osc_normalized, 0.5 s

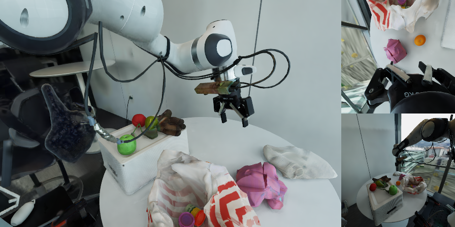R 721 -149 277, 0 -23 -97, 18 96 -23, 87. Camera 196 -383 596, 61 67 -43, 71 -70 -8

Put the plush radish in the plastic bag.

[-0.092, 0.429, 0.004, 0.046, 0.003, 0.026, -1.00]
